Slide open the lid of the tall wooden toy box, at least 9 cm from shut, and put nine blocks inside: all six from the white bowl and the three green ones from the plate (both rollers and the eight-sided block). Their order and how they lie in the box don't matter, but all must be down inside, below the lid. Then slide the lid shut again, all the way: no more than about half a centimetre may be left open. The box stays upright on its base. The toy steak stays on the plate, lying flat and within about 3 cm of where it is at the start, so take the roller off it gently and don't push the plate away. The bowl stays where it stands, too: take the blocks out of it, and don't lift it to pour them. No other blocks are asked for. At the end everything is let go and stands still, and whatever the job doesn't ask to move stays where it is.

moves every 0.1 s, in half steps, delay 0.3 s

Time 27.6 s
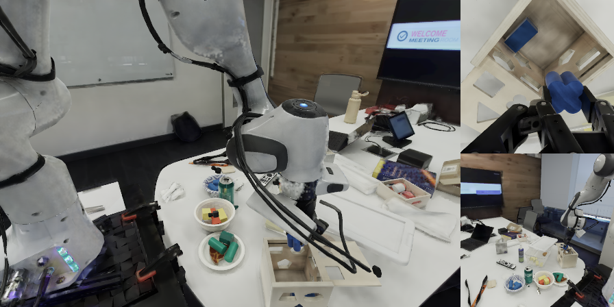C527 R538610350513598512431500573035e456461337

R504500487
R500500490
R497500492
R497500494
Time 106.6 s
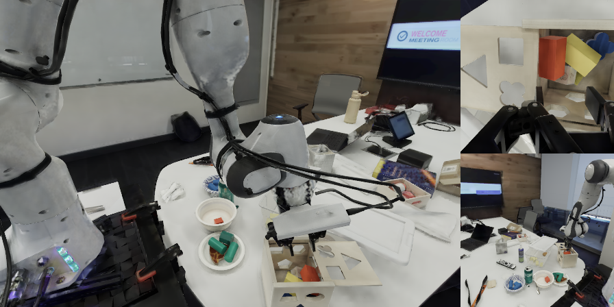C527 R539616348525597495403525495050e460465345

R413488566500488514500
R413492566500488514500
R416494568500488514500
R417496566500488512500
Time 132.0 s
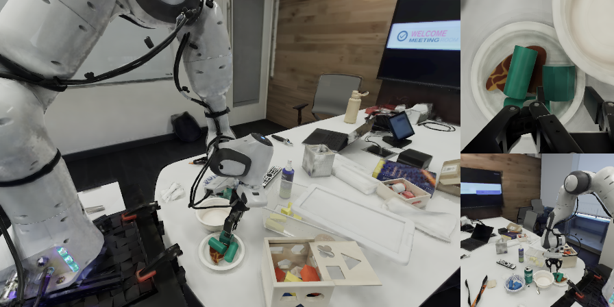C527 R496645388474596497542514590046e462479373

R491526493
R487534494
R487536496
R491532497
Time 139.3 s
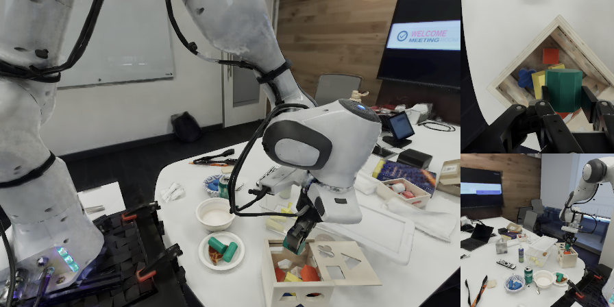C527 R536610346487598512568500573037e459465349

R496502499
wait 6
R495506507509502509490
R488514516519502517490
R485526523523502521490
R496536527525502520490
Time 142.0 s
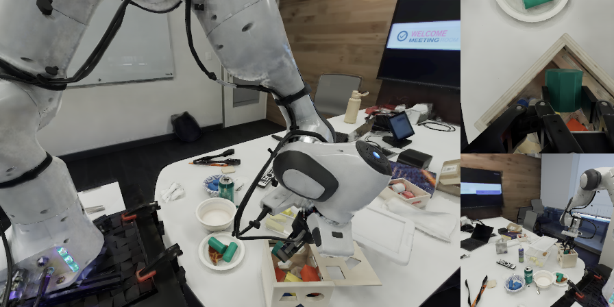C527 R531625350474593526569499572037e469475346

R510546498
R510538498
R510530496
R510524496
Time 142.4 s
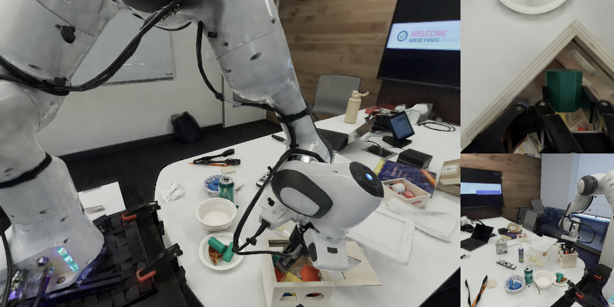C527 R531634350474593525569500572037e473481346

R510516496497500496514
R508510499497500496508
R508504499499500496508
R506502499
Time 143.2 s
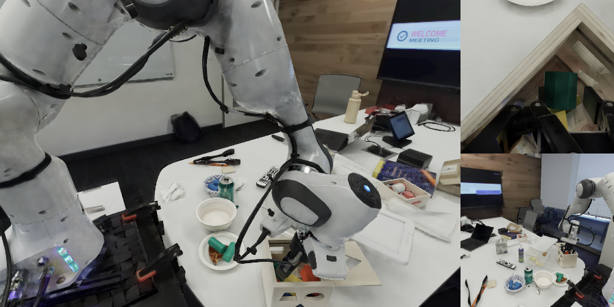C527 R532638350474593526569499572045e475485346

hold
hold
R496500499
R492486499
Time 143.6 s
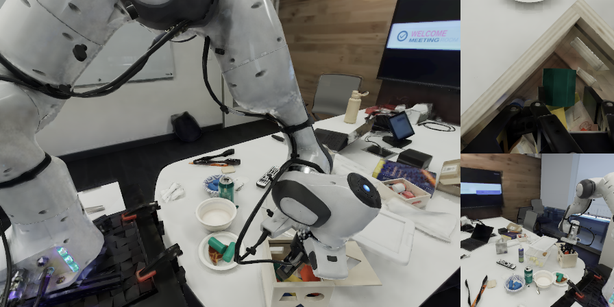C527 R533638350475594525569499572045e475485346

R486470498
R486444498
R486420498
R486396498
R482382499
R464382506
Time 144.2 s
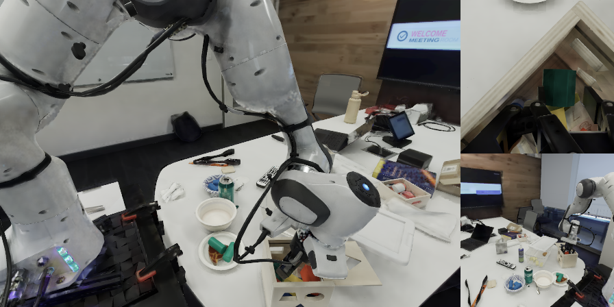C527 R533637350476594525569498572045e474483346

R449386512495498505500
R427406526490498504500
R411424536486498500500
R399448542483498497500
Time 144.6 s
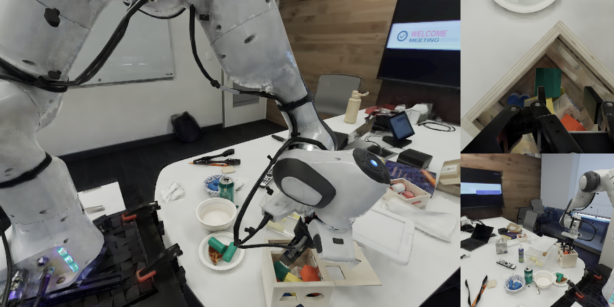C527 R534624350479594527569495572045e468475346

R395468543480498491500
R395484541480498489500
R397492539480498489500
R403500540482498487500
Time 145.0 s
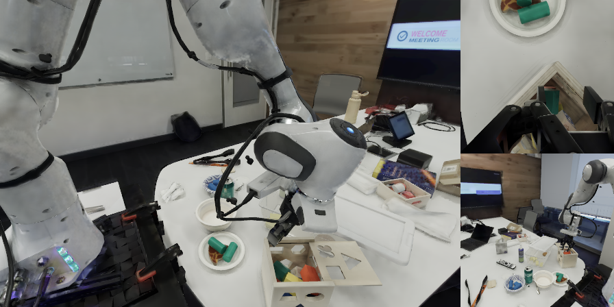C527 R524615358481595523568496573045e458465349

R407506541482498487500
R411514542484500486500
R416518544484500486500
R420524543486500486500
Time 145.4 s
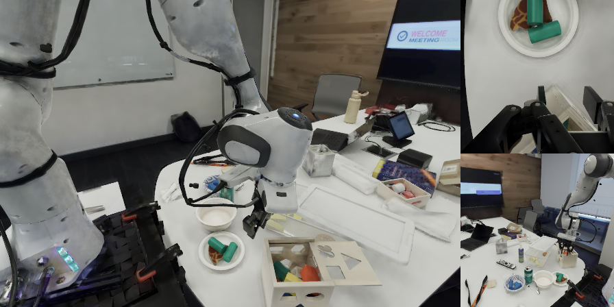C527 R511618364487598514566499575045e452460354

R424528542486500486500
R446520531490502489500
R453524526491502491500
R461526522493504493500
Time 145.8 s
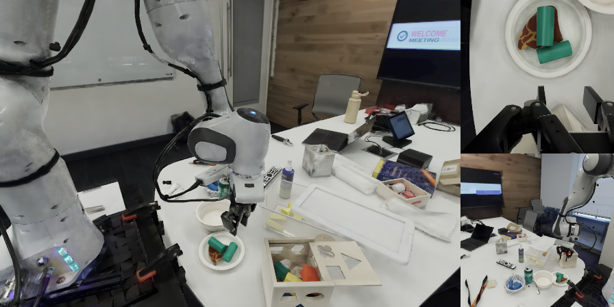C527 R499623371494600506565500576045e449460359

R465528522493504493500
R467528521495504495500
R471526521
R476522518
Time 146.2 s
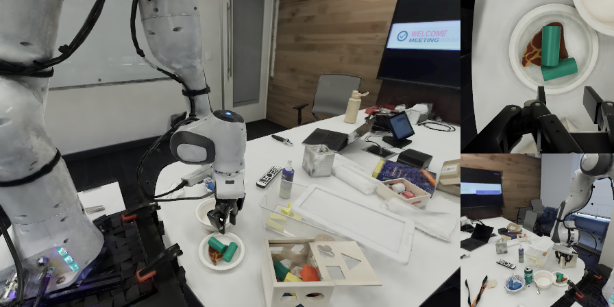C527 R493626374498600502565500576045e448461364

R482518515
R488512512
R489510510
R489510510
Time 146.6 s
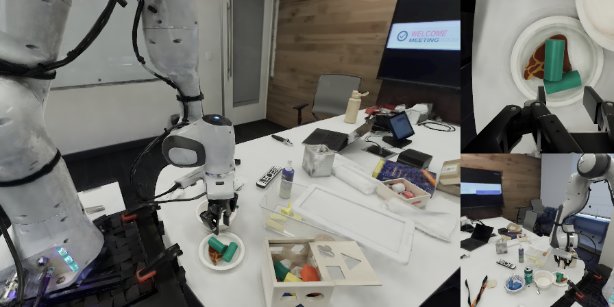C527 R488630377500600500564500577045e450463367

R488512512
R487510510
R491508507
R495504505
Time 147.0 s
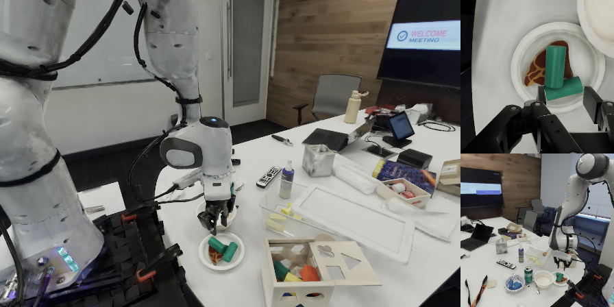C527 R487631378500600500564500577045e451465367

R499500504
R499500504
R499500504
R499500504
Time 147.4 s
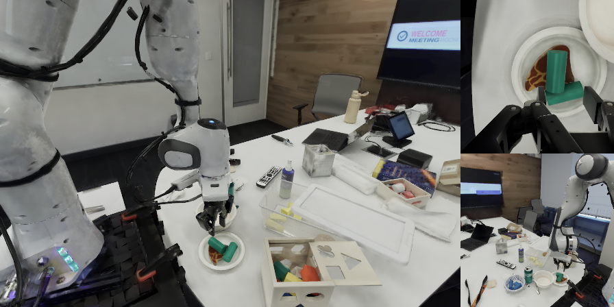C527 R486632378500600500564500577045e452466368

hold
hold
hold
hold
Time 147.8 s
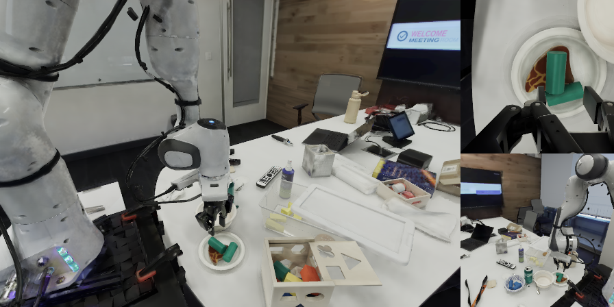C527 R486632379500600500566500575045e452466367

hold
R502516502500502500500
R503536504500504500500
R502554502
R504570501
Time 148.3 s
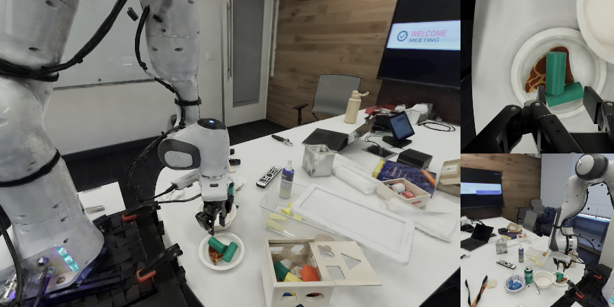C527 R486633379500600500566500575045e453466367

R506570501
R506566501
R507546503
R509530505
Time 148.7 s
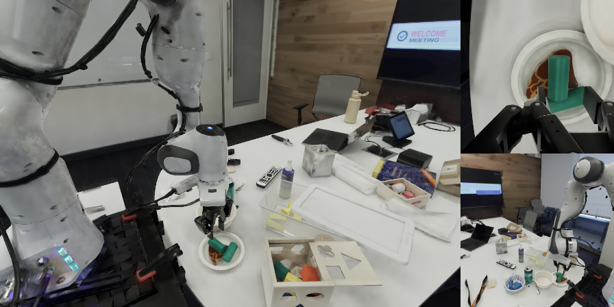C527 R485639378500600500568500573045e458471367

R509516507
R509508507
R509506505
R509506503
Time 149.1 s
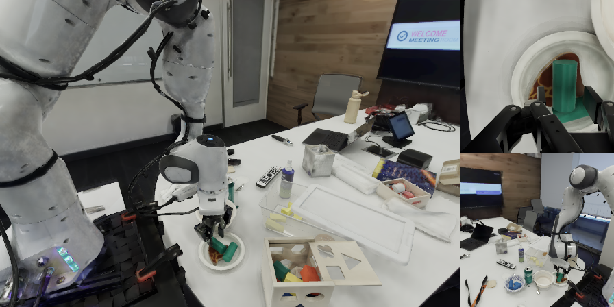C527 R485644378499600500569500572045e463476367

R506518501
R504530499
R502536500
R500538500
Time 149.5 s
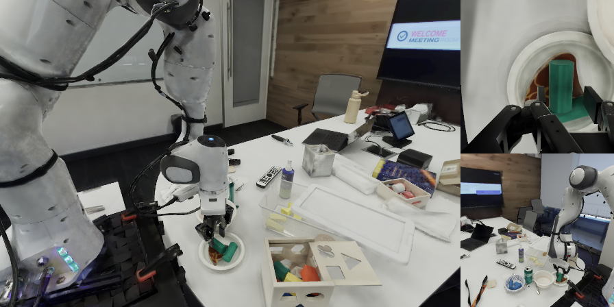C527 R485644379500600500568500573045e463477367

R500532500
R502528502
R502518502500498500460
R502510502500498500460
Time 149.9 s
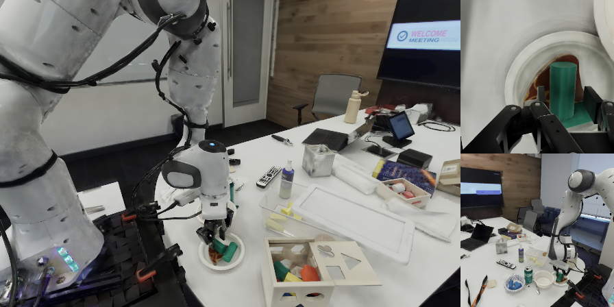C527 R485649379499600500568500574045e466481367

R502504502500498500460
R502502500500498498469
R500500500500498500473
R500500500500498500473
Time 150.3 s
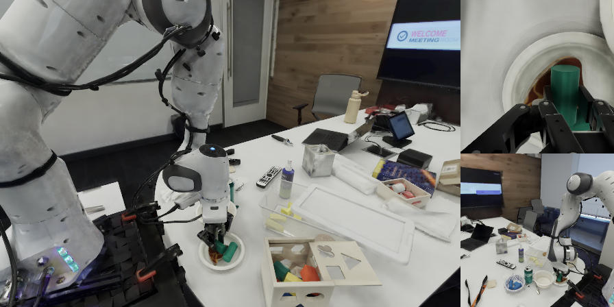C527 R486651379499600500568500574028e468483367

R498500498500500500473
R498500498
hold
hold
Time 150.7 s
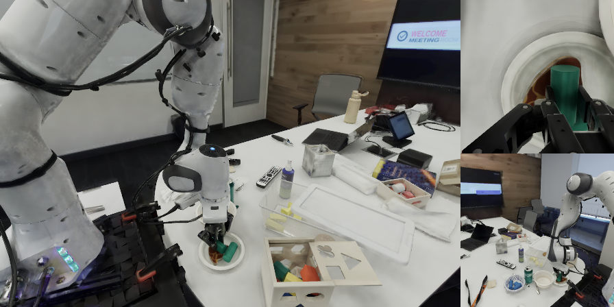C527 R486651379500600500567500574028e467483367

hold
R495490497
R491480495
R491460493
R489438494
R491410495
R491390495498500500490
R495376493497498505490
R498370490495498505490
R510374484495498505490
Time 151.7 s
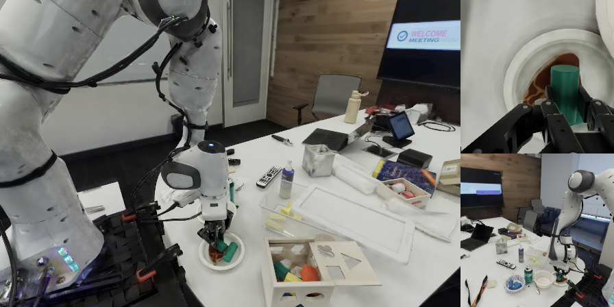C527 R486645378501600500566499575028e463477368

R518382483497500505490
R527398476497500507490
R535412468497500509490
R542426461495500509490
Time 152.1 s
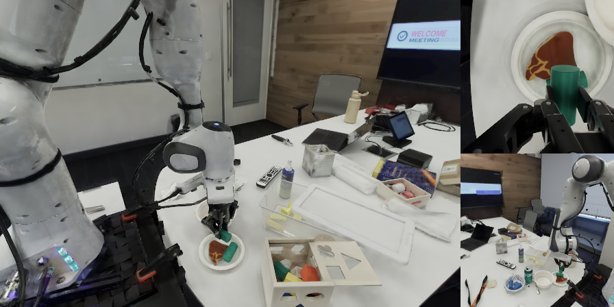C527 R491630375501600496563503577028e449465370

R548434460497500509490
R557442465497498507490
R564448468497498507490
R568454467497498507490
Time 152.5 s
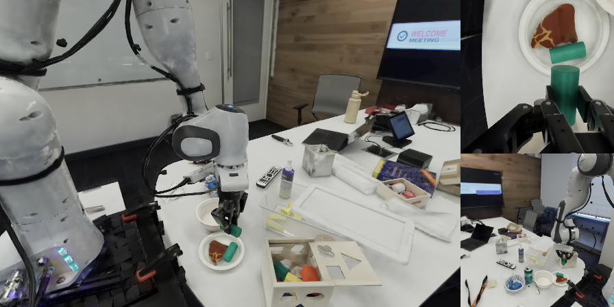C527 R499620367498600492561507579028e442459369

R570458467495498507490
R573464464495496507490
R577470460495494507490
R580478455495494507490
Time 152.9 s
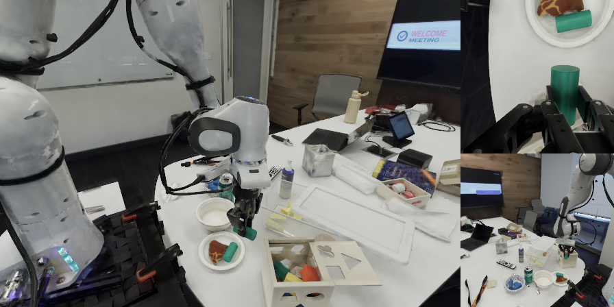C527 R509615359497599489560511580028e442458366

R583484450493494507490
R580490453493494507490
R573492460495496507490
R562494470495496507490
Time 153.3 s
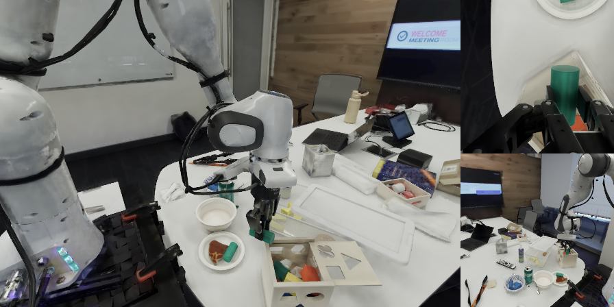C527 R519611352496599486557513581028e445459365

R551496478497496507490
R543496487
R535494492
R530494497
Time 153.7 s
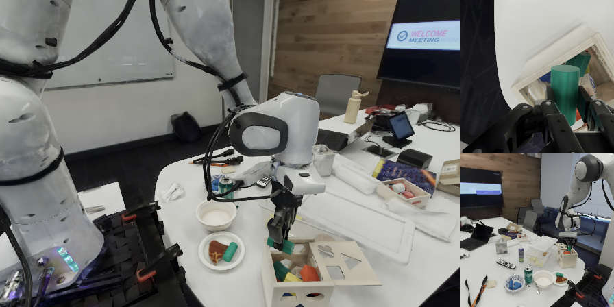C527 R528611345495599484556516581028e450463365

R523492503
R521492505
R519492507
R521492507
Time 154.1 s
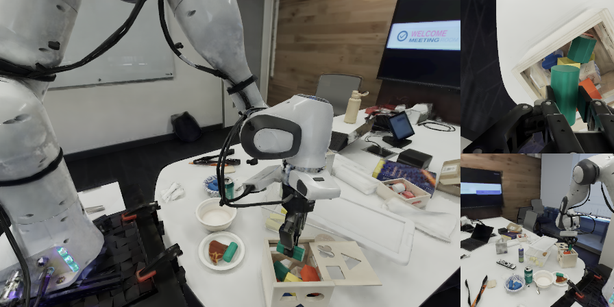C527 R533611341494598482555518582028e453465365

R519492507
R514492512
R510492515
R507492517
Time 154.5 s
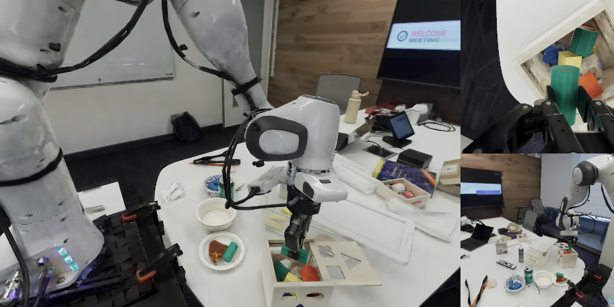C527 R535611339494598482555518582028e454466365

R505492517
R505492517
R504492515
R504494512
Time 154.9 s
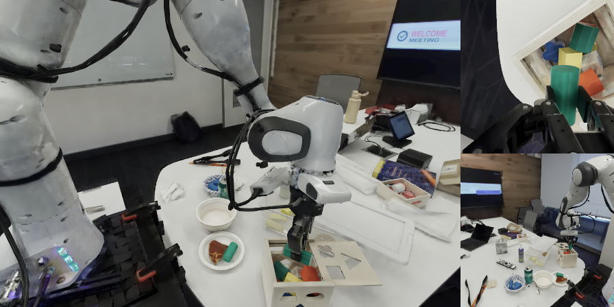C527 R536611339494598482555518582028e455467365

R501496506
R499498504
hold
hold
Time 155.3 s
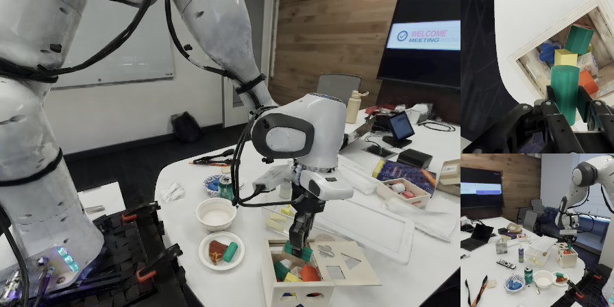C527 R536610341493598483554518582028e455467365

hold
hold
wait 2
R489506494490500504490
R482514487479500509490
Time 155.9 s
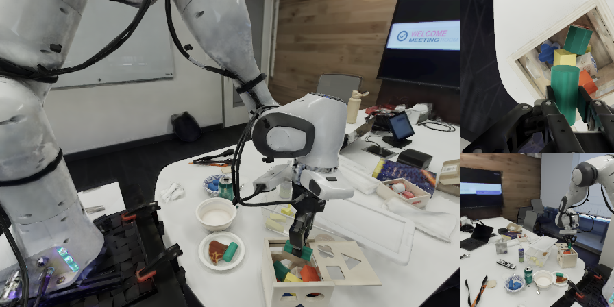C527 R536610341493598483554518582028e455467365

R479526483475500510490
R482534476471500509490
R490538477477500506490
R498538476480500503490
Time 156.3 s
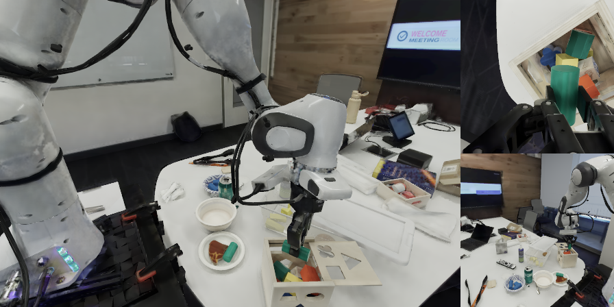C527 R534611341489598481554522582028e455468366

R505524479484500501490
R511512482488500498490
R512504486489500498490
R513500490491500497490
